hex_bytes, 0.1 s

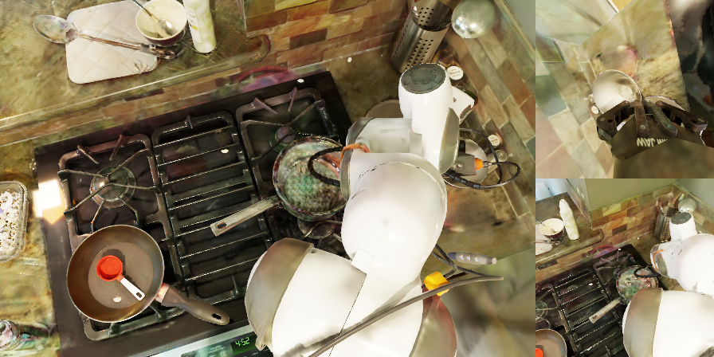R 375 935 402, 36 93 -2, -93 36 8, 3. Camera 1041, 0 93 36, 100 0 0

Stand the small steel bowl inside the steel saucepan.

800800800800800800FFF
